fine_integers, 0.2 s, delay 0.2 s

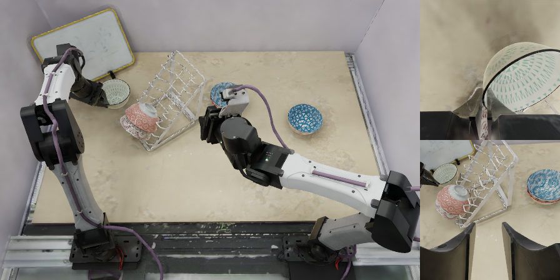R 291 11 262, 90 37 -23, 31 -91 -26, 34. L 465 368 80, 26 -4 -96, 89 -38 26, 4. Camera -165 15 963, 48 -1 -87, 0 -100 1
29098,1142,26219,-21828,-1279,-16401,3353,46474,36848,8031,24492,16362,2887,446

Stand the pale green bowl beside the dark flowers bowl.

29085,1118,26232,-21847,-1281,-16403,3370,47146,36849,9326,24324,16081,3371,0
